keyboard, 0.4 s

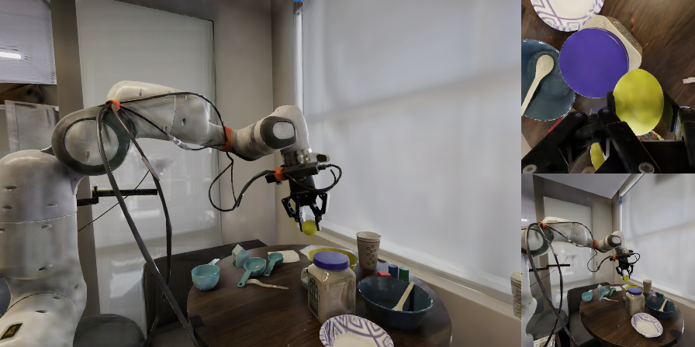R 137 201 705, 17 98 -11, -85 20 49, 45. Camera 427, 0 7 100, 100 2 0

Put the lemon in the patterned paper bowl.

> d29 f31 s95 e4 x40
